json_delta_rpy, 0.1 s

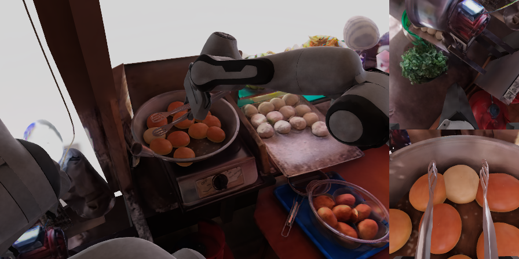R 633 122 262, 0 39 -92, 100 -1 -1, 55. L 154 512 408, 0 -1 -100, 75 -66 0, 78. Camera -242 279 983, 72 -15 -67, -20 -98 0

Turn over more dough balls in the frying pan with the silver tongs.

{}
